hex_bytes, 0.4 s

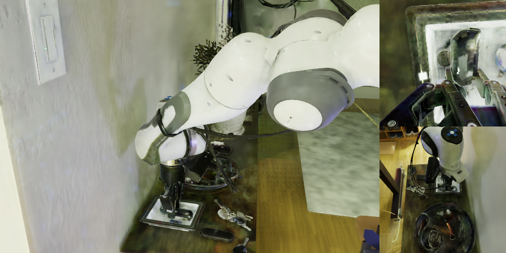R -48 605 886, 0 100 0, -32 0 -95, 33. Camera 622, 0 36 93, 100 0 0

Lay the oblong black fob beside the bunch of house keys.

82B81379481580A804FFF
